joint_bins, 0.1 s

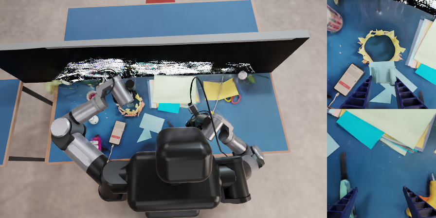R joints -16 -40 22 -143 -34 100 -65, 303 -156 137, 41 20 -89, 47 -88 2, 79. L joints -71 68 -49 -113 73 95 8, 418 227 242, 30 10 -95, 36 -93 1, 39. Camera 47 25 1209, 29 0 -96, -4 -100 -1

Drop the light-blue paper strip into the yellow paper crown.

127 131 135 126 130 132 130 179 126 128 121 133 127 122 130 0
